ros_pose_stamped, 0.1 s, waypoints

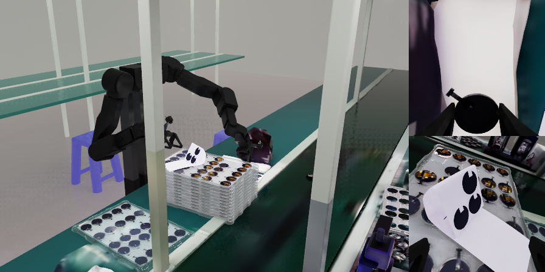R 375 -226 230, 93 2 -36, 13 -94 31, 99. L 534 204 41, 17 23 -96, 18 -96 -20, 44. Camera 1376 -1470 861, -52 78 -34, 83 56 0
right_pose: {position: {x: 0.3748, y: -0.2265, z: 0.2301}, orientation: {x: 0.811, y: 0.145, z: 0.560, w: 0.090}}
right_gripper: {position: 0.0990}
left_pose: {position: {x: 0.5342, y: 0.2035, z: 0.0413}, orientation: {x: -0.986, y: -0.078, z: -0.096, w: 0.110}}
left_gripper: {position: 0.0440}

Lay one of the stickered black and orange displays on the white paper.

left_pose: {position: {x: 0.5291, y: 0.2036, z: 0.0293}, orientation: {x: -0.988, y: -0.072, z: -0.090, w: 0.107}}
left_gripper: {position: 0.0376}
